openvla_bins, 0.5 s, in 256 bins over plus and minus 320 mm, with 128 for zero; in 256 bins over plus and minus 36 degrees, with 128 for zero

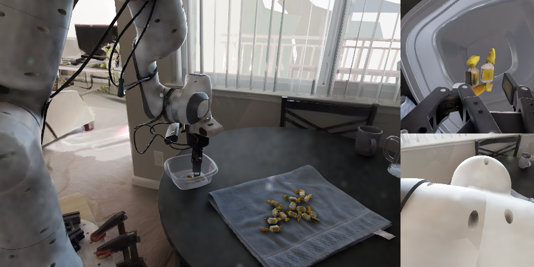R -12 139 926, -2 92 40, 3 -40 92, 43. Camera 531, 2 -91 -41

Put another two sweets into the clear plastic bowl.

138 107 106 128 130 129 192
